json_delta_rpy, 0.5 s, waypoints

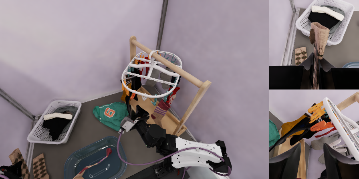R 266 -177 374, 98 16 9, 3 -61 79, 42. L 252 413 289, 97 1 -24, 2 -100 5, 5. Camera -59 -41 916, 63 -26 -73, -38 -92 0

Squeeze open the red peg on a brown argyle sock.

{"right": {"position": {"x": -7.5, "y": -31.7, "z": 22.4}, "rotation": {"roll": -8.5, "pitch": 0.1, "yaw": -8.2}, "grip": 0.49}, "left": {"position": {"x": -3.1, "y": 33.5, "z": -38.0}, "rotation": {"roll": 2.2, "pitch": 10.4, "yaw": -1.1}, "grip": 0.00}}
